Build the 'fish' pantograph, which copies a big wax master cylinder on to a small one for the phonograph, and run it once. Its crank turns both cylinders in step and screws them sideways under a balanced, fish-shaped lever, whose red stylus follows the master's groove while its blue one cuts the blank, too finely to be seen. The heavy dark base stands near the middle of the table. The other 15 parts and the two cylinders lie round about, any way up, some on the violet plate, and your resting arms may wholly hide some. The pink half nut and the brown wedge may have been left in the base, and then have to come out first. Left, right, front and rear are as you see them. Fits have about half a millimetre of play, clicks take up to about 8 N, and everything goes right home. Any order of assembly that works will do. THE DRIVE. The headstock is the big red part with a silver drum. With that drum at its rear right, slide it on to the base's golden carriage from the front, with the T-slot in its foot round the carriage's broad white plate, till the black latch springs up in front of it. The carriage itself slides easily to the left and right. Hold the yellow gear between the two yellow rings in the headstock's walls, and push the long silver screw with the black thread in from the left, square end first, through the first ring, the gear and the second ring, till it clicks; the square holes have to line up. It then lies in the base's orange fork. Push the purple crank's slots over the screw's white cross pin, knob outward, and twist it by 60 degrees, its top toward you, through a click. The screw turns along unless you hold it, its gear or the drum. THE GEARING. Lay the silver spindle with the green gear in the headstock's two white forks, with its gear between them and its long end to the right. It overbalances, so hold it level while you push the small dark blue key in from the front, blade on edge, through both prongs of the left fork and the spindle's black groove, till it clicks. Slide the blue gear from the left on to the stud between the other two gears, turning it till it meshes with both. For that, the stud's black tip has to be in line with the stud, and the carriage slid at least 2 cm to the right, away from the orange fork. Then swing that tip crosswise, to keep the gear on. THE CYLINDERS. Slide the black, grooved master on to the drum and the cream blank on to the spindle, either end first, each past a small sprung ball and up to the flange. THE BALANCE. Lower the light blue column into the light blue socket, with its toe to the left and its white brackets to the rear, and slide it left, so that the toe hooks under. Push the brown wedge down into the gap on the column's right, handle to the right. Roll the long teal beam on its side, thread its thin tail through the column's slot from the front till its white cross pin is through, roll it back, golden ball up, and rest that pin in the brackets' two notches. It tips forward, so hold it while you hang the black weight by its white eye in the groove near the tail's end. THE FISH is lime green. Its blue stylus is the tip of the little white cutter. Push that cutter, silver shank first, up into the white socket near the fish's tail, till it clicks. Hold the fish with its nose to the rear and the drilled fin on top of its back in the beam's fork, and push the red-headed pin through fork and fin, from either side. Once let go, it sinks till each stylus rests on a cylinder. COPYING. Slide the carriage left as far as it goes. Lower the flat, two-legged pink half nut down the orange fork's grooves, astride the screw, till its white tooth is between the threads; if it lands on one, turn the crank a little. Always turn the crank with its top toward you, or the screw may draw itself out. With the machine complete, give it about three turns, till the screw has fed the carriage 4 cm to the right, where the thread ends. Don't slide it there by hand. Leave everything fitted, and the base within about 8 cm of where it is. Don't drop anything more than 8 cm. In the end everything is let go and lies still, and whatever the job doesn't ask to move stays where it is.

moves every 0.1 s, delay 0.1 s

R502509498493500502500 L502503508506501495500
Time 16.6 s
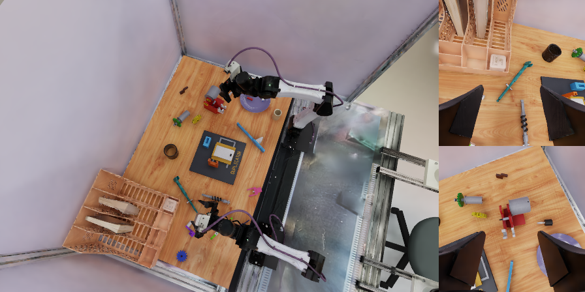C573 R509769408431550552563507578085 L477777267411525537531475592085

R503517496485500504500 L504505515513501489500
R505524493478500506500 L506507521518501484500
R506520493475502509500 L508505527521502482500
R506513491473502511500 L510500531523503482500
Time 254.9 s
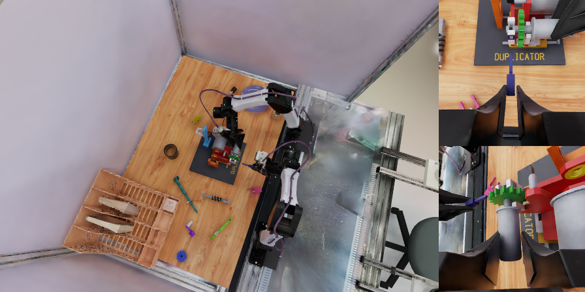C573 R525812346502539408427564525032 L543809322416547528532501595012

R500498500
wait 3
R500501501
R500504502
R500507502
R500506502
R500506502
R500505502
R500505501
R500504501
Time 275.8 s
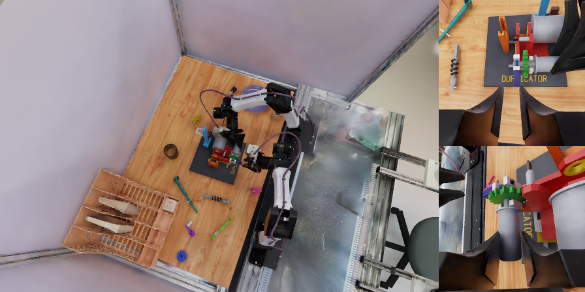C573 R525813346502539408427564525032 L530799325414545524531507595021

L505502506503500497500
L505502506502500497500
L505504504501501497500
L504505504
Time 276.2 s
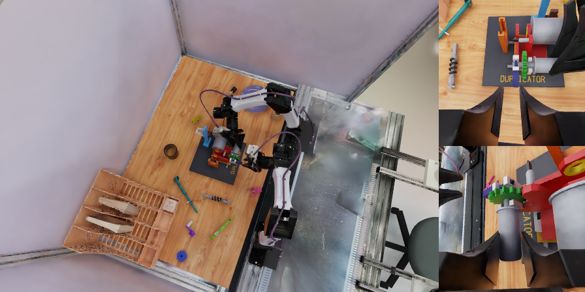C573 R525813346502539408427564525032 L531798325414545525529504596021

L504506502
L503505502
L502504502
L501504502
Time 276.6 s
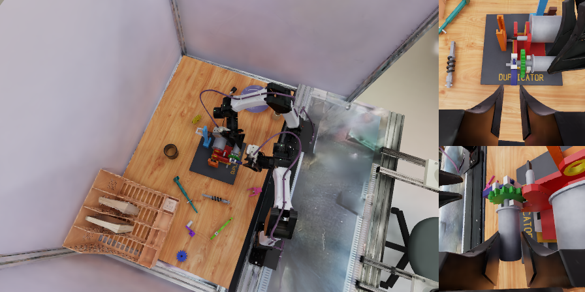C573 R525813346502539408427564525032 L531798326415547525530503595021

L500503501
L500503500
L500503499
L499503499
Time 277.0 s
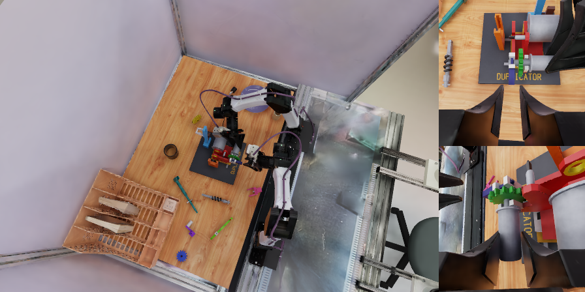C573 R525813346502539408427564525032 L532799326416547526530501595021

L499502498
L499501498
L499501498
L499501498
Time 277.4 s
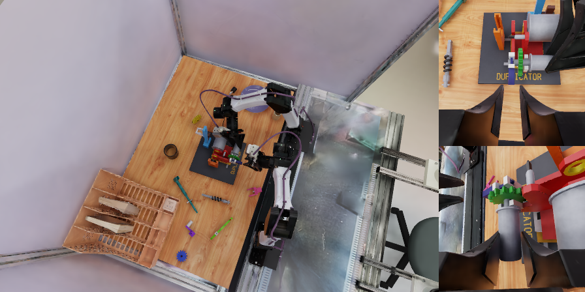C573 R525813346502539408427564525032 L532799327416547526530502595021

L499501498
L499501498
L499501498
R499499497 L499501498
R498499494
R497499492
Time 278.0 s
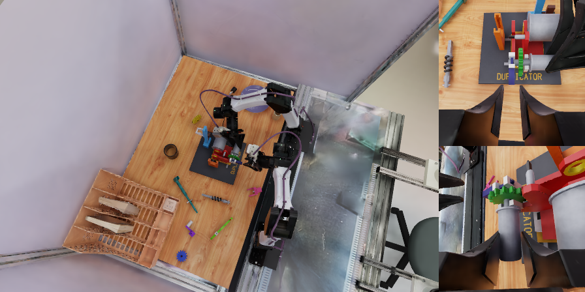C573 R525813346502539408428564525032 L532799326416547526531503595021

R496499490
R495500488501500501490
R494500487
R494500489
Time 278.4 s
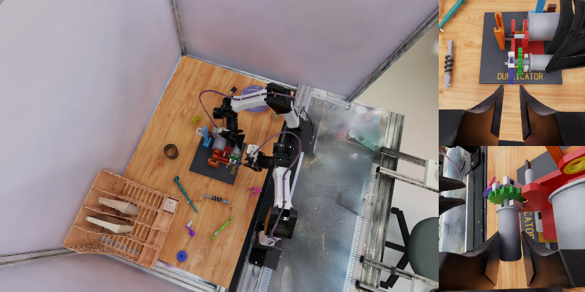C573 R525813345502539408430566526032 L532800326416547526531503595021

R495500493501499503490
R496500496501499503514
R497500496501499503509
R497500496501499503509
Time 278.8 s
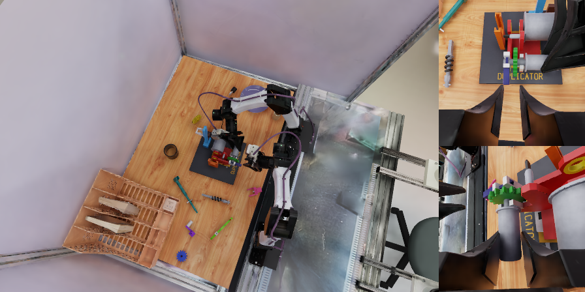C573 R524814344502539408429565526037 L532800326416547526531503595021

R500497495
R501497495
R501497496
R499490501
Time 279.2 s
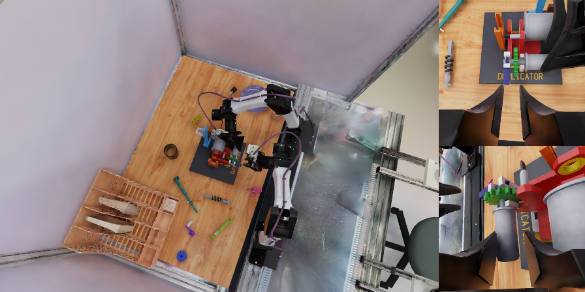C573 R523814344501540408429565527041 L532800326416547526531503595021

R498484507
R495473516
R493464523
R498471520
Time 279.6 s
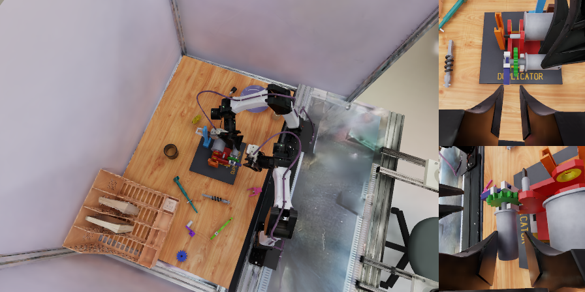C573 R521810345501541409425561527041 L532800326416547526531503595021

R506484514499500494500
R512496505498500491500
R511498501498499492500
R508498501498500493500
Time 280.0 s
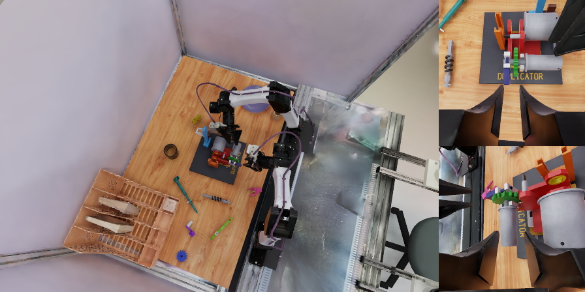C573 R519805349500541409424559527041 L532800326416547526531503595021

R506498501498500494500
R505497501498501495500
R503496501499501496500
R502496501
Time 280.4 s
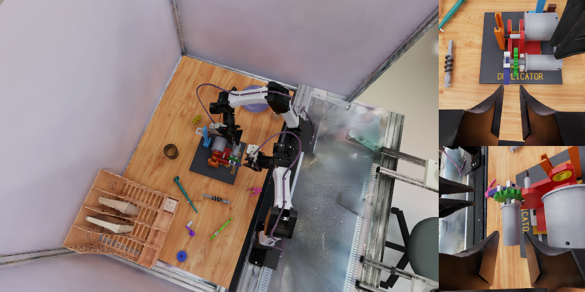C573 R521806349502541409426562526041 L532800326416547526531503595021

R500497501
hold
hold
hold
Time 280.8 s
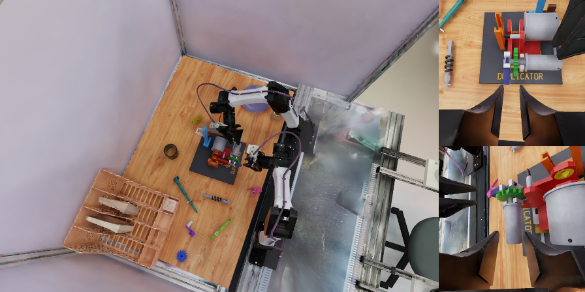C573 R521805349502540409428564526041 L532800326416547526531503595021

hold
R499496513503500502485 L492497488500499500511
R500493526506501504485 L483495476500499499511
R501491537509501505490 L478493467501499498509
R494498540512500506500 L475493466503499497500
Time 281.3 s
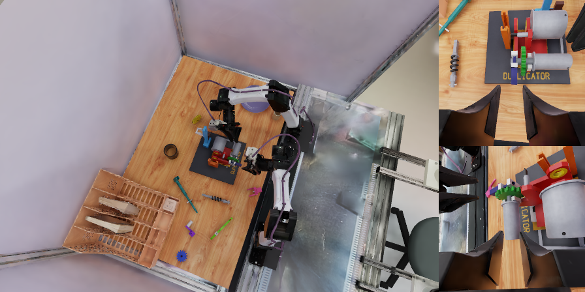C573 R520803353500542409427562529027 L529800321415548524530506595031

R486503537515499507500 L479499469504500496500
R479507532516498507500 L483508471503501496500
R476513532516500506500 L486517473502502496500
R474515534516501505500 L487521476503502496500
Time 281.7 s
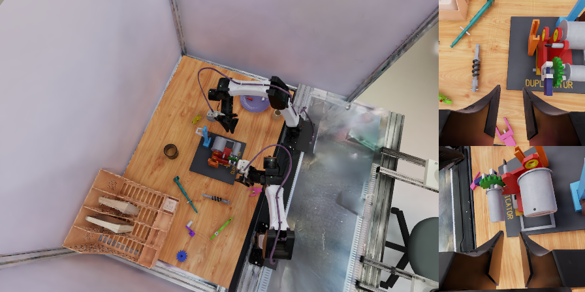C573 R514802364494552415423552537027 L521800307415548521526504596031

R472515535516503505500 L488523478504503496500
R468513537517504506500 L490524480504503496500
R467512538517505506500 L493525481505503496500
R467511538517505506500 L494524484505503497500
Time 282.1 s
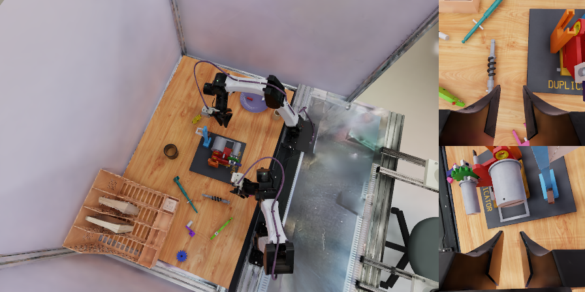C573 R506805374489562422421542545027 L516807295415549520525505597031

R467510540517506506500 L496524485505503497500
R467510541517507506500 L496522488506504498500
R468509539517508506500 L497519491506504498500
R464509535517509507500 L498517493506504498500
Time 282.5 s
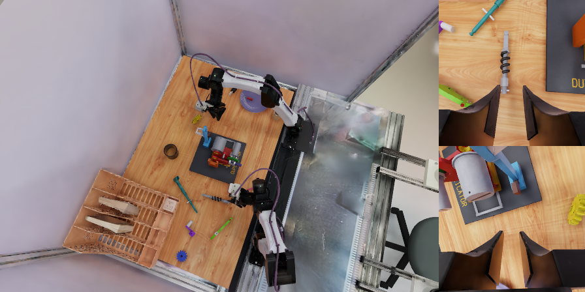C573 R497806384481571432421530554027 L514816285415549520525504597031

R459509531518510508500 L499515495505503498500
R461508525516509507500 L500513498505503499500
R461508517515509507500 L501508503504503499500
R463507509513508506500 L501503508504503498500
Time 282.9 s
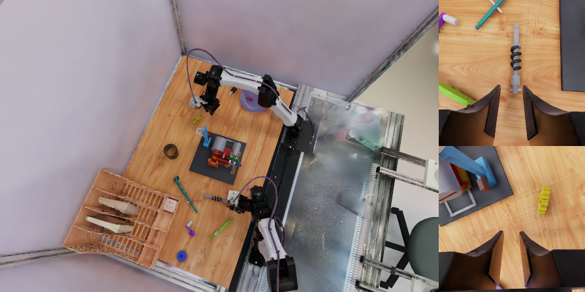C573 R488808392472578444425518563027 L513821280415549521525503597031

R466506505512507506500 L501499511504503498500
R468504500510505506500 L501499511504503498500
R472503498509504506500 L502499510504503498500
R475502498508504505500 L502499509504503498500
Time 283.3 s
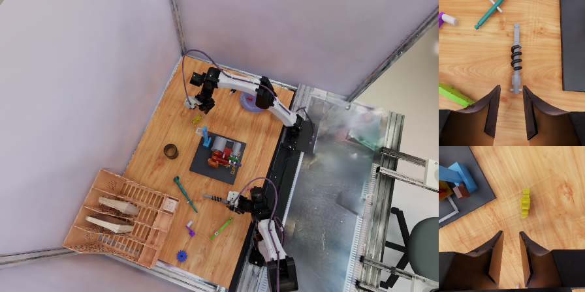C573 R481810394467581452428511569027 L512821280415549522526502597031

R477501499507504505500 L502500507503502498500
R477501498506503505500 L501500505
R478501497506503505500 L501501503
R479501496506503505500
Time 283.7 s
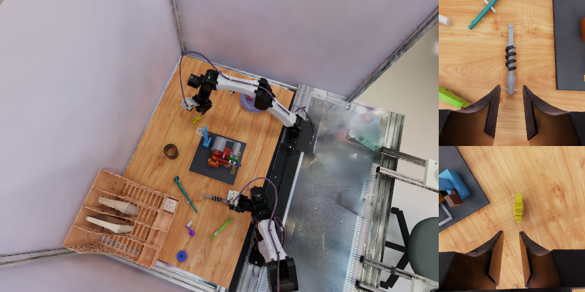C573 R477811394464582456430508571027 L513821282417549525528498596031

R480500496505502505500
R482499497505502505500
R485499498504501505500
R488500499504501504500
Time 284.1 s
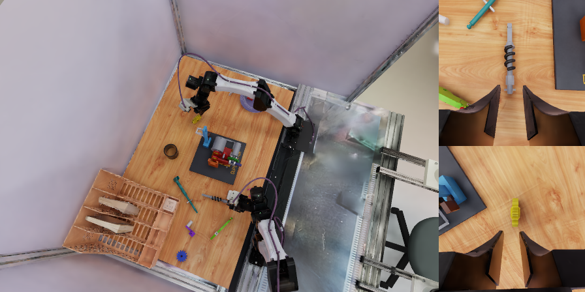C573 R475811393463583458431505572027 L513821282417549525528498596031

R489500498503501504500
R489500498503500504500
R490500498503500504500
R491500497503500503500
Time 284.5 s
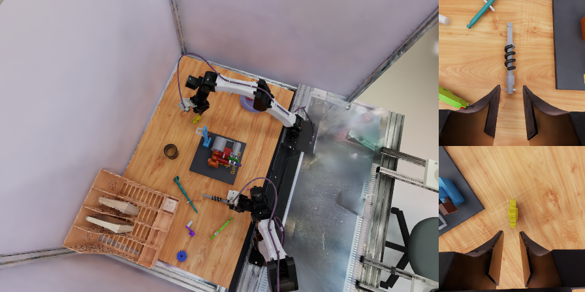C573 R474811394461583459432504573027 L513821282417550525528499596031

R495501497
R498501499
hold
R501499502
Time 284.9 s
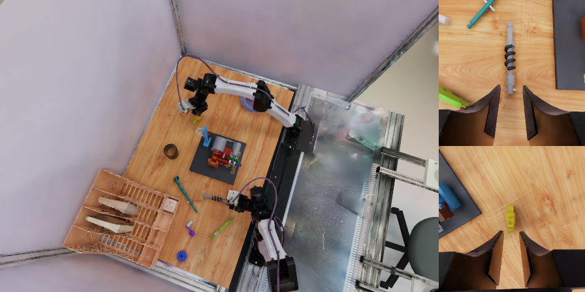C573 R472811393459583461431501573027 L513821282417550525528499596031

R501499502
R501499501
R501499501
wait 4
R502501511494501505500
R504502523488502509500
R508501532484502514500
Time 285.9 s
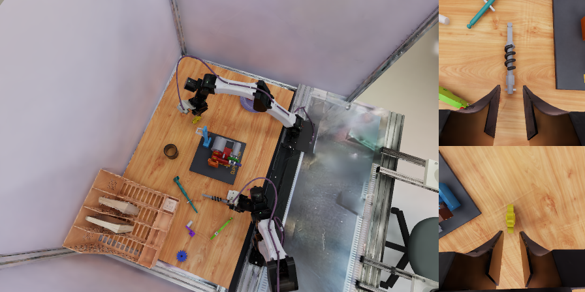C573 R473814393460583460432503573027 L513821282417550525528499596031

R506488540483502522500
R503479533484501529500
R500475520485498532500
R495478505485496533500
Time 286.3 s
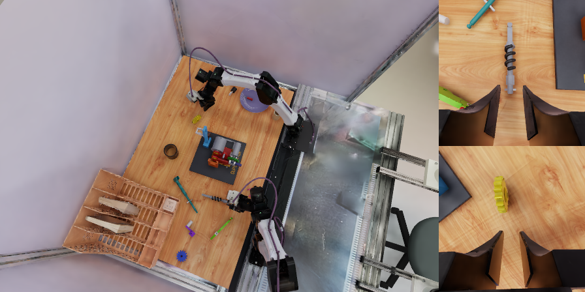C573 R481821405451572451438511578027 L513821282417550525528499596031

R491483498486495533500
R490487493487495530500
R489486492489496527500
R487481493492496524500
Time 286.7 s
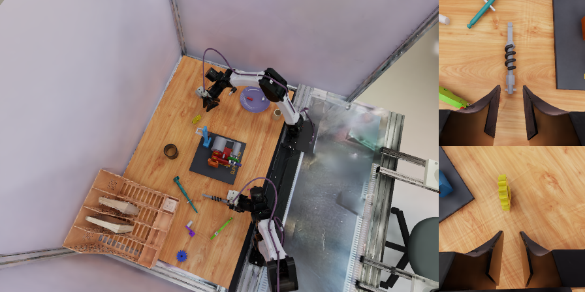C573 R483824404438553442436509577027 L513821282417550525528499596031

R487476496495497520500
R489474497496497517500
R492476497497497515500
R496480494496497513500
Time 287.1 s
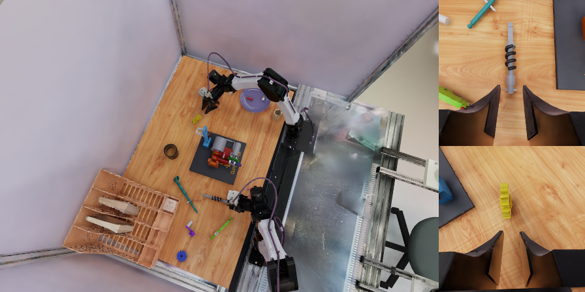C573 R480825402433542439435505576027 L513821282417550525528499596031

R498484493496497512500
R498485493496497511500
R498483496498497510500
R497481498499497509500
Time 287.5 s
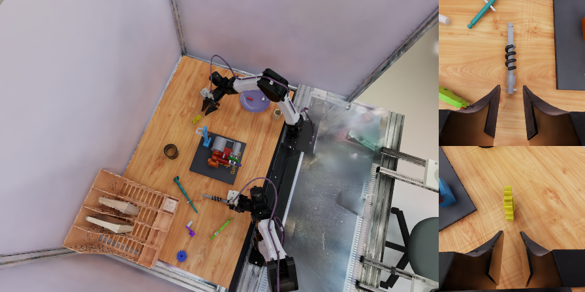C573 R480826400431536438434504575027 L513821282417550525528499596031

R497481499499497507500
R498482498499498506500
R499483498499498505500
R499484499499498505500
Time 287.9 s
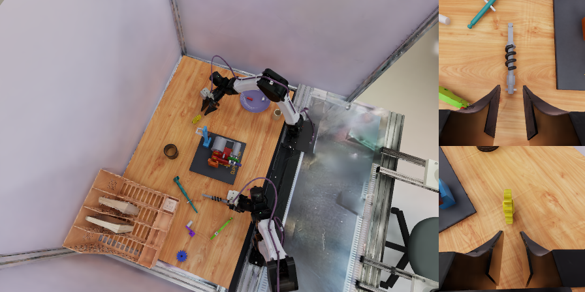C573 R480825400430534437434503575027 L513821282417550525528499596031

R500485499500498505500
R500490499500498503500
R501496500
R501501501
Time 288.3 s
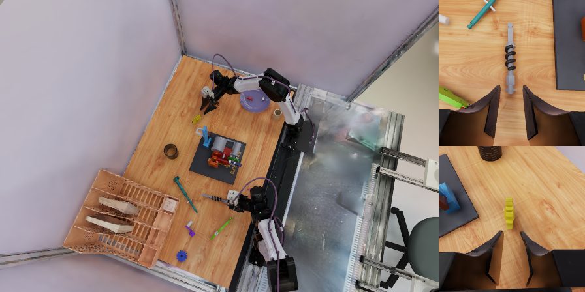C573 R479820400430531436432500574027 L513821282417549525528499596031

R501503502
R501503502
R501503502
R501503501
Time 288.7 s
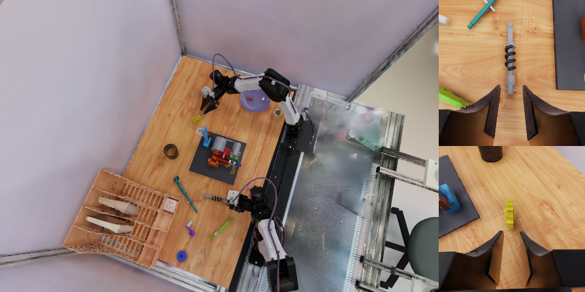C573 R479820400430530436432500574027 L513821282417549525528499596031

R500503500
R500503500
R500502500
R499502501
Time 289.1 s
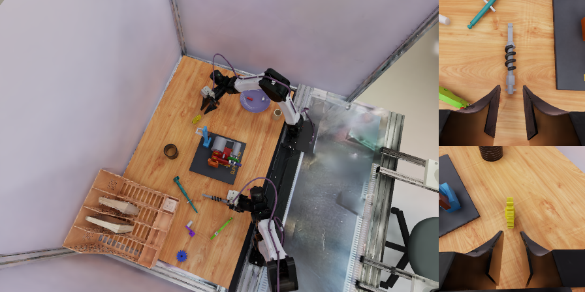C573 R480820400430531436432500574027 L513821282417549525528499596031

hold
R497506499495500505500
R494511497490499511500
R493517494486498515500
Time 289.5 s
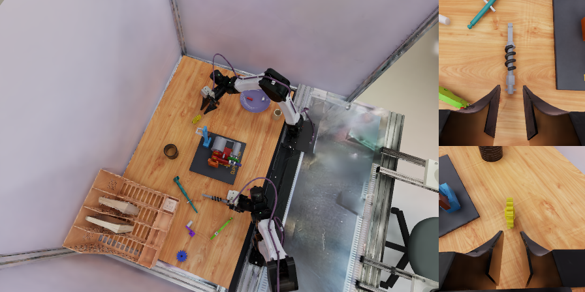C573 R479820400429529435432499574027 L513821282417549525528499596031

R493523493482497517500
R492519492485497516500
R491507492488497516500
R492499493492498515500
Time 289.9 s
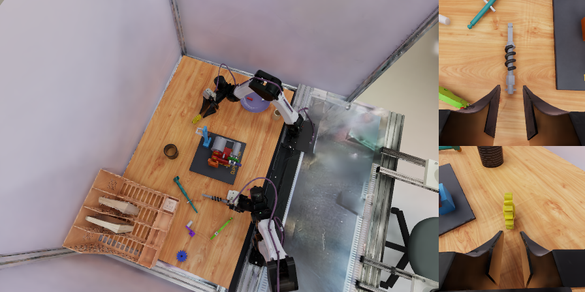C573 R477829398428511432432504573027 L513821282417549525528499596031

R495497493494498512500
R495496493496499509500
R493497493498499507500
R492500494499500505500
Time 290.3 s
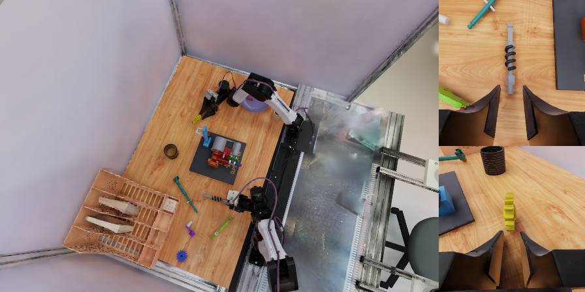C573 R476830397428500430430502572027 L513821282417549525528499596031

R491503493499500504500
R493504495
R494504495
R495503494
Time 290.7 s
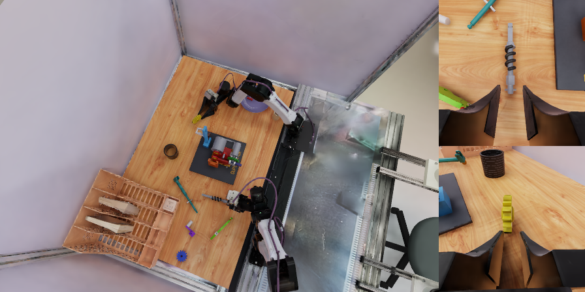C573 R475830397428498430430500572027 L513821282417549525528499596031

R495502495
R495503495
R496503495
R497503497
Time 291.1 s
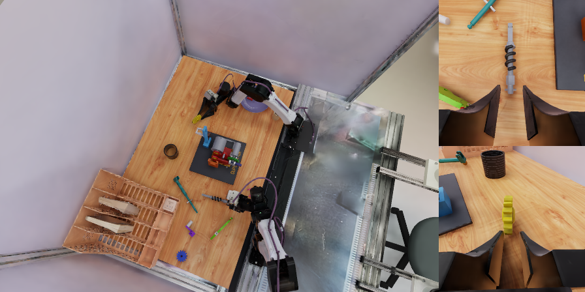C573 R475831396429497430430500571027 L513821282417549525528499596031

R497501500
R497499502
R498499503
R499500502
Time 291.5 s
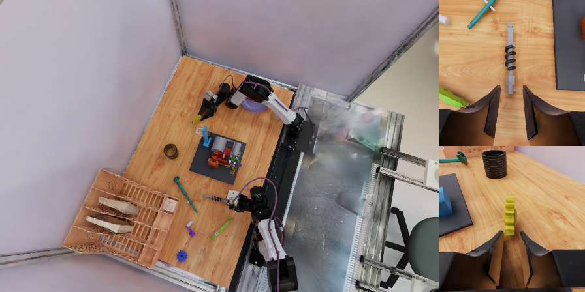C573 R474831395429496430430500571027 L513821282417549525528499596031

hold
hold
hold
hold
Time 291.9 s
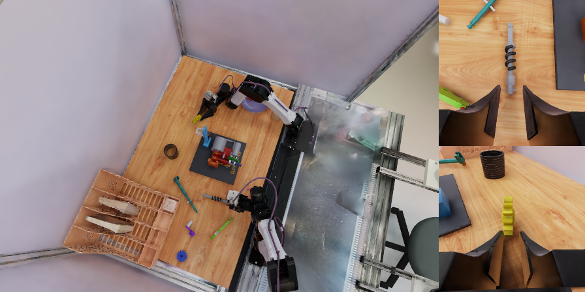C573 R474831396428496430430500572027 L513821282417549525528499596031

R500500500500500499473
R500500500500500499473
R500500500500500499484
R501501500500500499489
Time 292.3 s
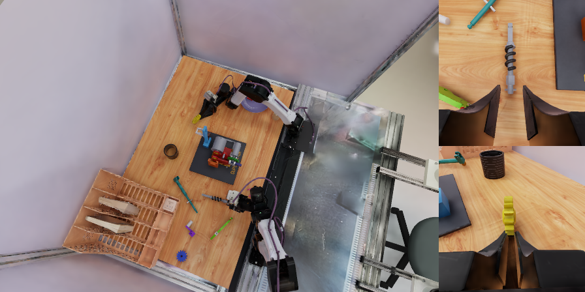C573 R474831396428496430430500572012 L513821282417549525528499596031

R500500500500500499489
R500500500500500499489
R501494500
R501487500
R501474500
R501461500
